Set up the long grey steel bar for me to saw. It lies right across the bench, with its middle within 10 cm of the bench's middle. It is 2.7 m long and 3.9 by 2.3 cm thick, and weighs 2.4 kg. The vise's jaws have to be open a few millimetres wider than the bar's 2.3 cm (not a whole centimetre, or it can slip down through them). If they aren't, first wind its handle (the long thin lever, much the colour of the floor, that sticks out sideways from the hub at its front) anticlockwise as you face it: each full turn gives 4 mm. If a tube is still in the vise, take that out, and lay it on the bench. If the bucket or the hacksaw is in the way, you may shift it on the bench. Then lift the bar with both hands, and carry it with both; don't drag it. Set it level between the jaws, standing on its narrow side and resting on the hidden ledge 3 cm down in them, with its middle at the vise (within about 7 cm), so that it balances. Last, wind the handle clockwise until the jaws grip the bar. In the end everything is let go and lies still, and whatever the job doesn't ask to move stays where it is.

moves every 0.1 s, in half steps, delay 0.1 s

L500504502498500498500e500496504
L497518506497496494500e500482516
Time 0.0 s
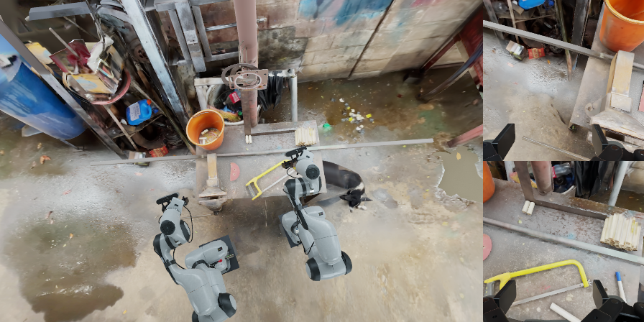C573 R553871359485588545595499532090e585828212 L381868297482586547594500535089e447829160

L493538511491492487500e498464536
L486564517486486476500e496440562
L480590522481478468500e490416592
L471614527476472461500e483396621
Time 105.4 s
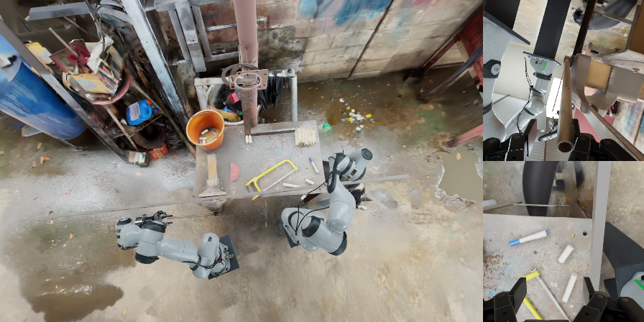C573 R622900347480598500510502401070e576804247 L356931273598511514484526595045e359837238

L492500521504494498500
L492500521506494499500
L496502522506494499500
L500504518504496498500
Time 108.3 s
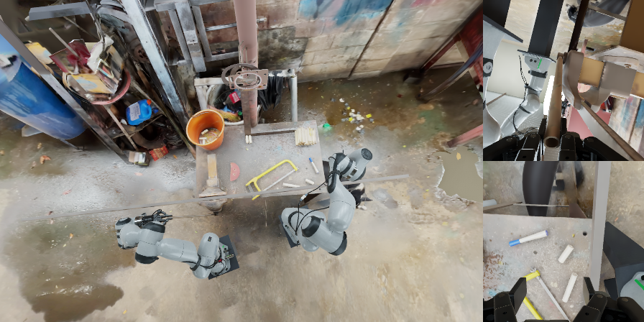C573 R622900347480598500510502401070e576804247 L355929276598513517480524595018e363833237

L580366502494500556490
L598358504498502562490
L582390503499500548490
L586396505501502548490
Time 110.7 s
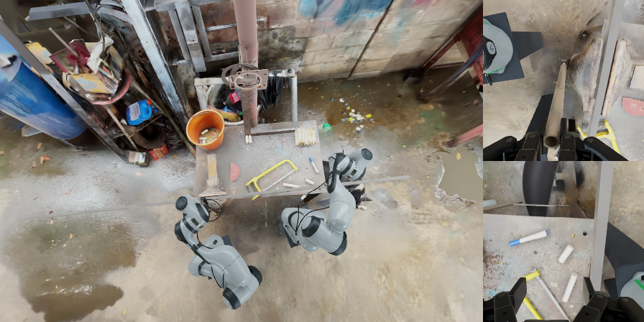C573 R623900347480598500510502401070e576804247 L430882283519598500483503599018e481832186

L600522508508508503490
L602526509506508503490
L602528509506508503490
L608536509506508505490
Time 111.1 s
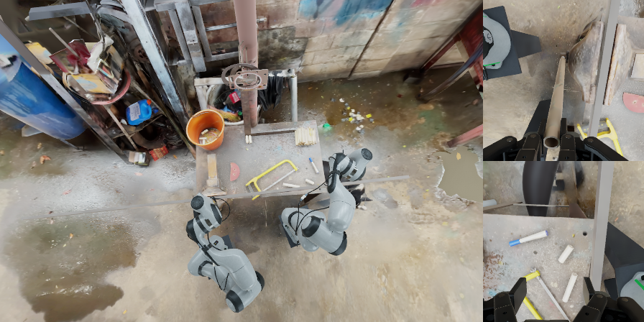C573 R623900347480598500510502401070e576804247 L443884285510599500484501599018e484841180

L612540510505506507490
L588536507506506505490
L582540507505506509490
L578542506505504509490
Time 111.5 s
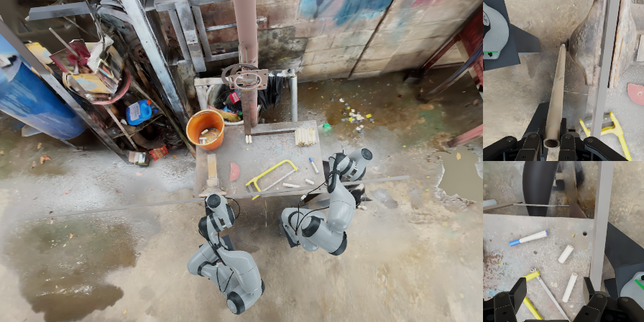C573 R623900347480598500510502401070e576804247 L455887286505600500485501599018e485846176

L584548507505504509490
L584552507505504507490
L580554506506504503490
L574556506506504499490
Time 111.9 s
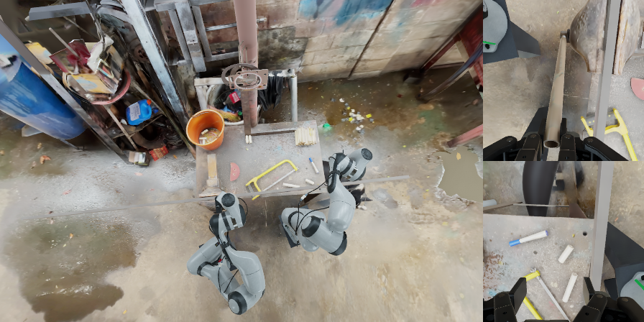C573 R623900347480598500510502401070e576804247 L468893287498600499486500599018e486850173

L572558505506504497490
L570560505507504495490
L566560505507504495490e491526473
L564562505507504495490e491526473
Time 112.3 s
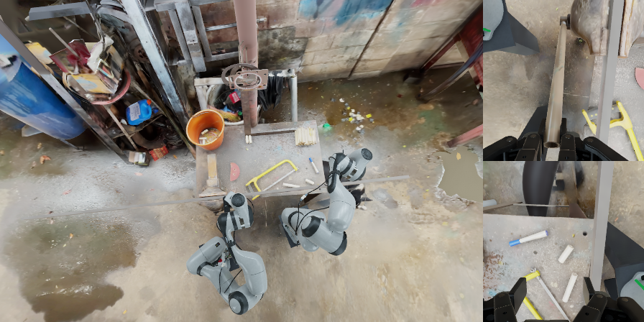C573 R623900347480598500510502401070e576804247 L477899288498600500486500599018e485853172

L560564504507504495490
L560566504507502495490
L556566504507502495490
L554566504507502495490
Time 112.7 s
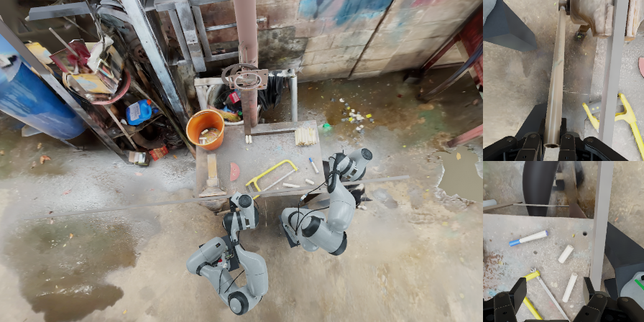C573 R623900347480598500510502401070e576804247 L485906289498600501486498599018e485854170

L550566503507502495490e494522481
L546566503507502495490e494522481
L536554502507504495490
L500500500500500500490
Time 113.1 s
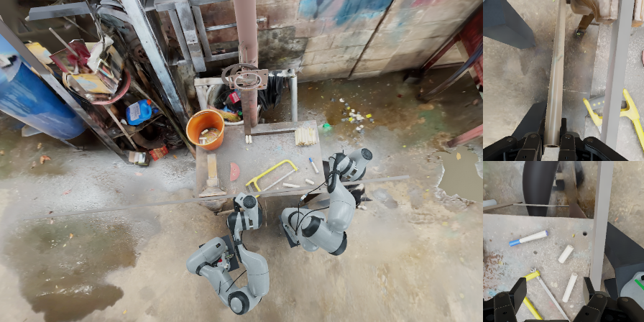C573 R623900347480598500510502401070e576804247 L488910289497600502486497599018e485855169

L500500500
L494494499
L494494499
L496500500502502496490
L496506502503504492490
L502514502505504492490
L508520503505504492490
L512526503505504492490
L518532504505504492490
L522540504505504492490
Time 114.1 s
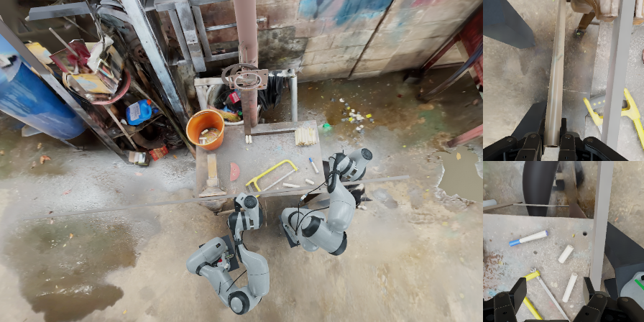C573 R623900347480598500510502401070e576804247 L489911289497600502486497599018e485856169

L526544505505504494490
L528548505507504495490e493512487
L528548505507504495490e493512485
L526546505507502495490
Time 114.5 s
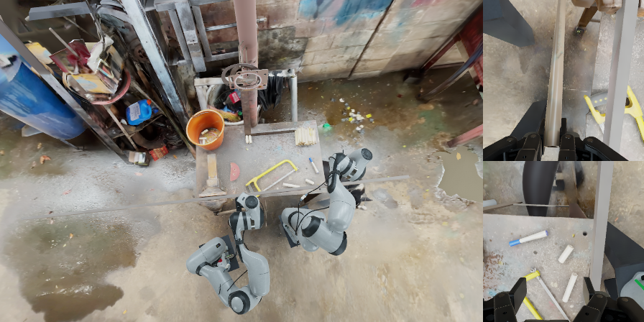C573 R623900347480598500510502401070e576804247 L492914290497600503486497599018e485856169

L524546504505502494490
L524546504505502494490
L524548504505502494490
L524548504505502494490
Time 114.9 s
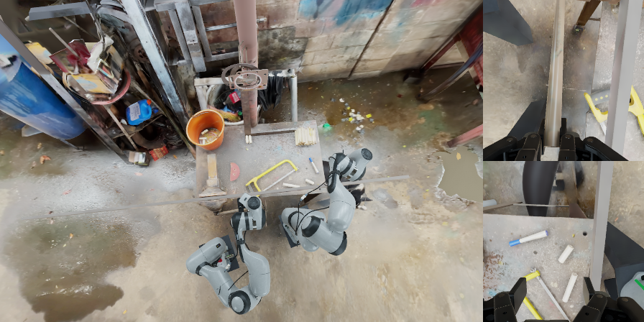C573 R623900347480598500510502401070e576804247 L494917290497600504486496599018e485857169

L522548504505502494490
L522548504505502494490
L520548504505504494490
L520550504504504496490
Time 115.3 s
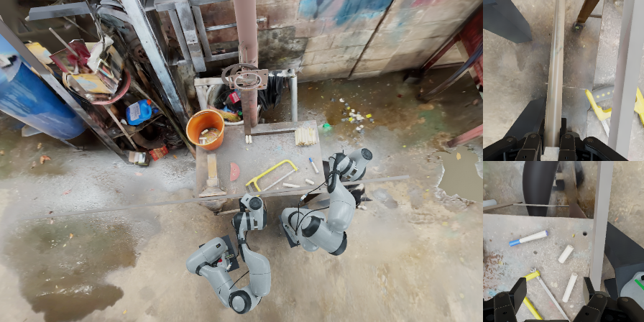C573 R623900347480598500510502401070e576804247 L497921290498600504486495599018e485858168

L520550504504502496490
L518550504504502496490
L518550504506502497490
L516548504506502497490e497512490
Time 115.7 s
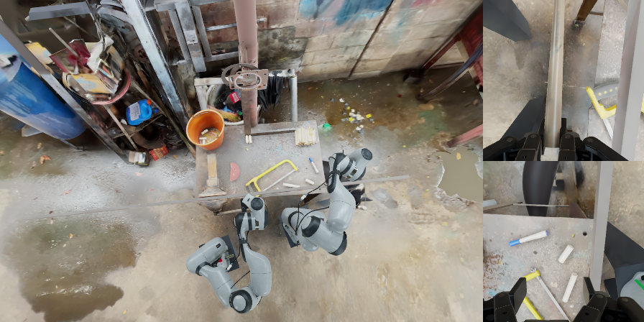C573 R623900347480598500510502401070e576804247 L499924291498600505486495599018e485859168

L514546503506502497490e497512492
L512544503504502496490
L510542503504502496490
L510542503
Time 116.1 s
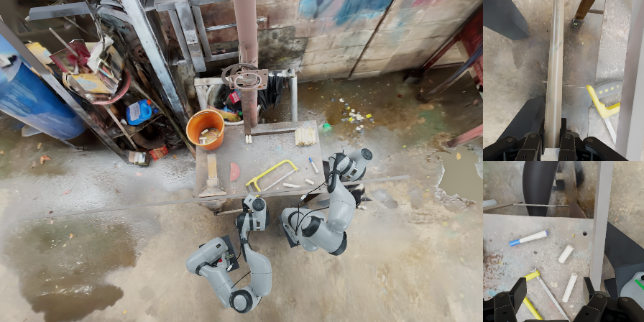C573 R623900347480598500510502401070e576804247 L500927291498600506486494599018e485859168

L510542503
L508538503
L504534502
L502530502
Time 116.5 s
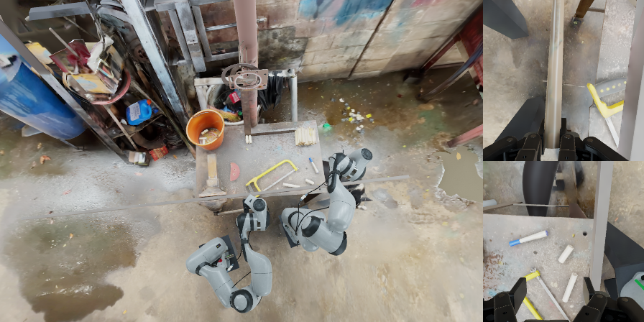C573 R623900347480598500510502401070e576804247 L501929291498600506486494599018e485860168

L502528502
L502526502
L500526502
L500526502
L500524502
L500524502502502496540
L500524502502502496540
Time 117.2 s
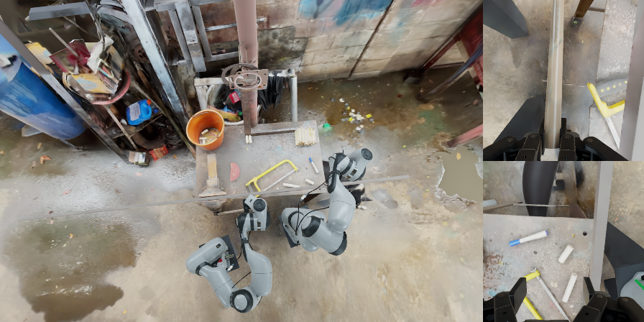C573 R623900347480598500510502401070e576804247 L502930291498600506486493599018e485860168

L500524502502502496540
L502516504504502496532
L505498507505504494519
L506486505504504496505
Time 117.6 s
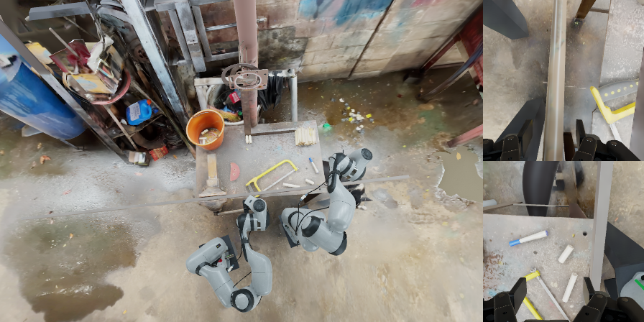C573 R623900347480598500510502401070e576804247 L501934291498600506486494599057e486861168

L506486503502504496500
L504486498
L502490498
L500494496
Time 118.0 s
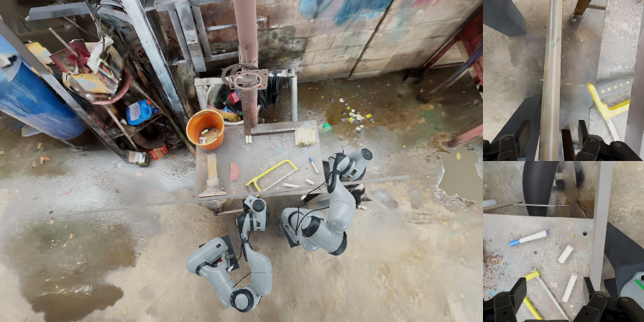C573 R623900347480598500510502401070e576804247 L502933292499600507486492599060e486861168

L499498494
L498500496
hold
L498482498
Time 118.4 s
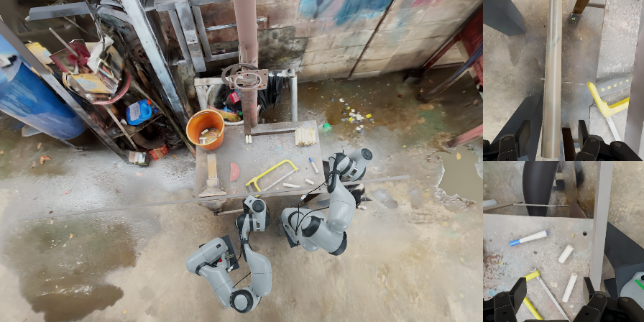C573 R623900347480598500510502401070e576804247 L502933291500600508487492599060e485860167

L498464496
L499438494
L495420491
L495404491499500506500
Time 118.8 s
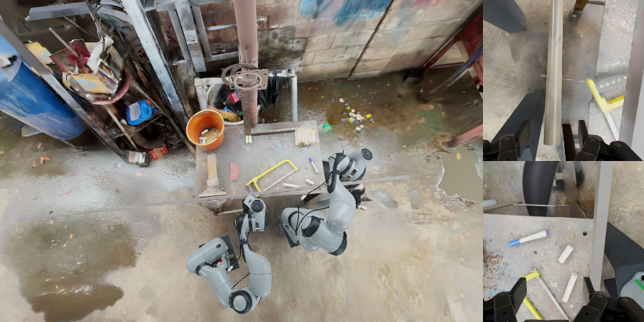C573 R623900347480598500510502401070e576804247 L502926291502600508487493599060e484859166

L497398492499500508500e486460503
L499406494499500508500e487460507
L500416496499498508500
L502446496497496506500
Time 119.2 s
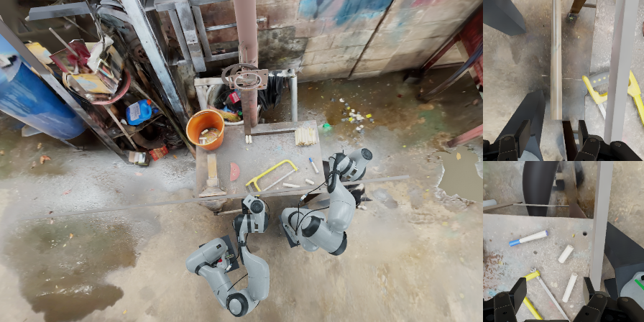C573 R623900347480598500510502401070e576804247 L502913290502600509489491599060e482857166

L500470498495494506500
L500488500495494506500
L498496502493494505500
L498496502495494506500
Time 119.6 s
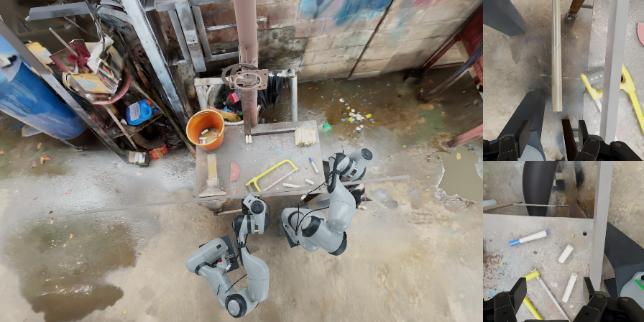C573 R622900347480598500510502401070e576804247 L502908289502599510490490599060e481856165

L498496502495494506500
L502496502496496504500
L504498502
L504500504
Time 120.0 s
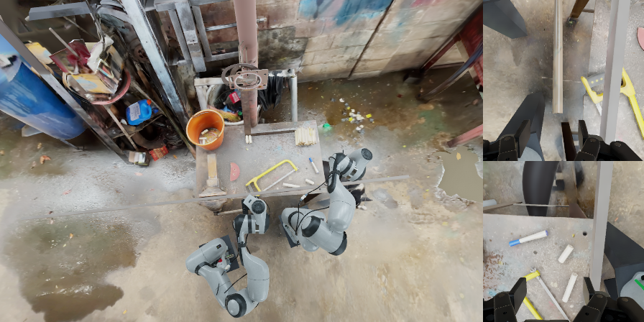C573 R622900347480598500510502401070e576804247 L502908289500600509488492599060e481854166

L502500504
L499502506
L498502504
L498502504
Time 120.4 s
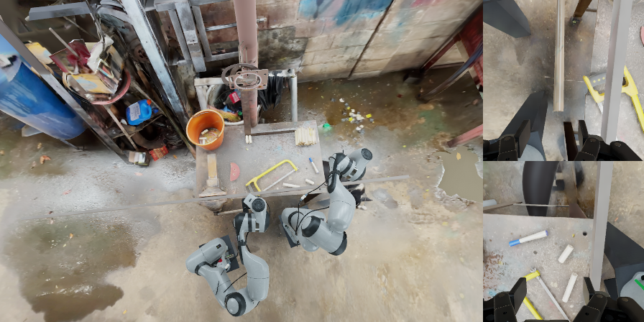C573 R622900347480598500510502401070e576804247 L502907289500600507487493599060e481852167

hold
hold
hold
hold
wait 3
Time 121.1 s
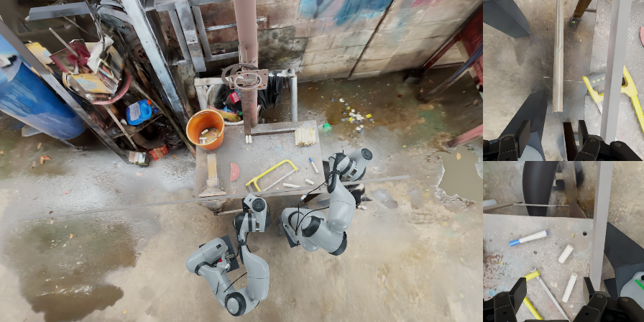C573 R622900347480598500510502401070e576804247 L502908289500600507487493599060e481852167

hold
hold
hold
hold
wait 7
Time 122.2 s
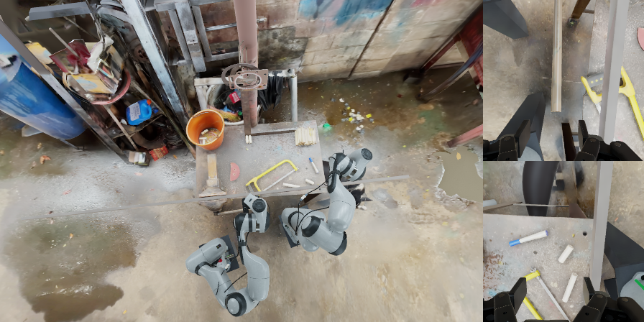C573 R622900347480598500510502401070e576804247 L502907290499600508487492599060e481853167

done
